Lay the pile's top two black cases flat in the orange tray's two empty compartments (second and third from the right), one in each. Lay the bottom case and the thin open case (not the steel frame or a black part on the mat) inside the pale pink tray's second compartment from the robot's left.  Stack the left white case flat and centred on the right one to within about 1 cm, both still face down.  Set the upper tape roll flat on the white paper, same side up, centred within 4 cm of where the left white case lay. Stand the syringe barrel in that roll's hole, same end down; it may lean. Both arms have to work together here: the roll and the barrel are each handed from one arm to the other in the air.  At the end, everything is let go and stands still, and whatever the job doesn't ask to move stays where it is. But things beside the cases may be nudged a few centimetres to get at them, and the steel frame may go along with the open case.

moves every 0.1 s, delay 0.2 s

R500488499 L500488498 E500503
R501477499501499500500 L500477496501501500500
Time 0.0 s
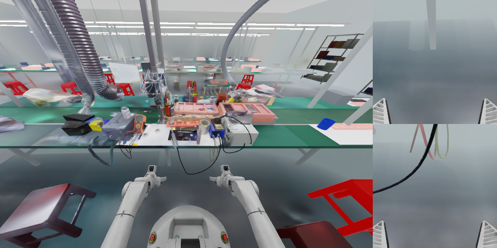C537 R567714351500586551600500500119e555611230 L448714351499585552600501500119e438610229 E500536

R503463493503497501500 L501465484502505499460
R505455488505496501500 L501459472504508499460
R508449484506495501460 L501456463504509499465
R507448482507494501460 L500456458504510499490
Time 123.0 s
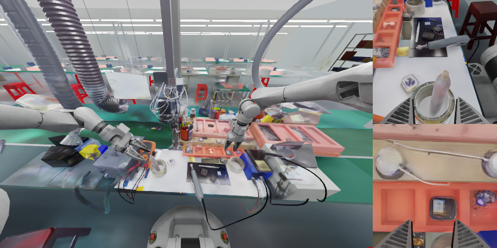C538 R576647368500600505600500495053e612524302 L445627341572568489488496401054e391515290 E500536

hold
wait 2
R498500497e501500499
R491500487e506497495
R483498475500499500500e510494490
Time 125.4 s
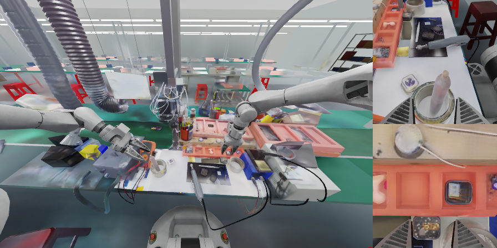C538 R570649362500600505600500494053e613523301 L445627341572568489488496401054e391515290 E500536

R500512503
R499514501
R499516499
R498511496
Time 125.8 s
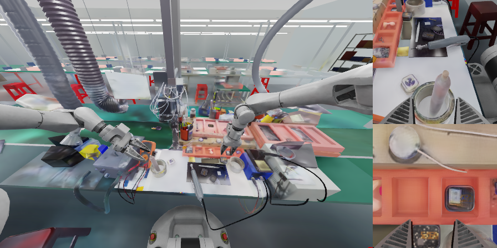C538 R570653363500600505600500494053e611526302 L445627341572568489488496401054e391515290 E500536

R498506493
R499503490
R500502490
R498500494
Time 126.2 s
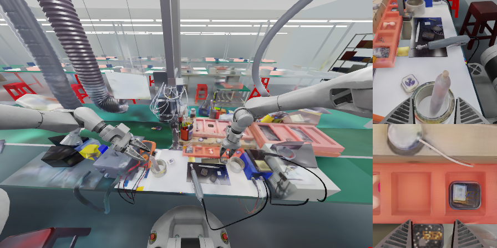C538 R569656361500600505600501494053e612527302 L445627341572568489488496401054e391515290 E500536

R497500496
R496502499
R495503501
R496507501
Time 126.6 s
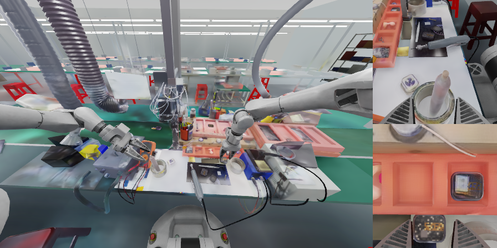C538 R568656359500600506600500494053e613527301 L445627341572568489488496401054e391515290 E500536

R497510501
R498509501
R498507501
R499504502500500500482
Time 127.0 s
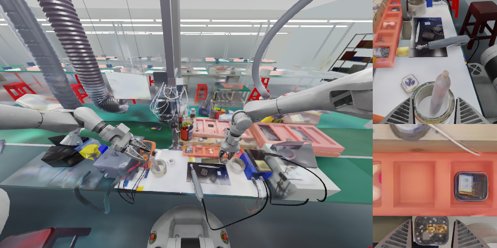C538 R567659359500600505600500494053e612528302 L445627341572568489488496401054e391515290 E500536

R499502502500500500482
R498501501500500500491
R499501501500500500492
R499501501500500501492
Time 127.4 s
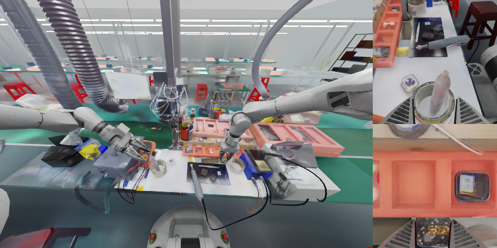C538 R567659359501600505600500494043e611528302 L445627341572568489488496401054e391515290 E500536

R499497501
R499493501
R499487502
R499482503
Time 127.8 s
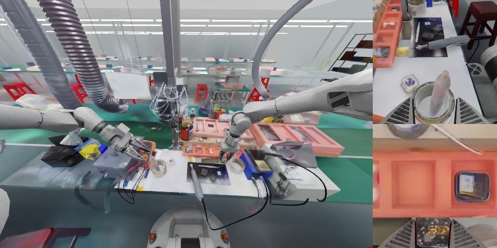C538 R567659359500600505600500494043e612528302 L445627341572568489488496401054e391515290 E500536

R499479508
R499477512
R500485509
R500493504
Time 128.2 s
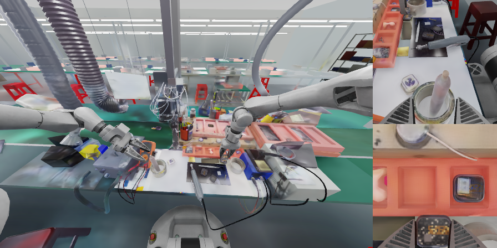C538 R567652361500600505600501493043e612526302 L445627341572568489488496401054e391515290 E500536

R500498500
hold
hold
hold
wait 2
